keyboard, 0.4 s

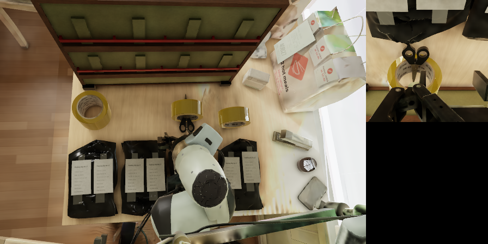R 85 786 173, -9 87 49, -99 -2 -14, 65. Camera 899, 13 96 26, 99 -13 0

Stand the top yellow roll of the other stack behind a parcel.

> a53 f8 w16 i6 q3 j1
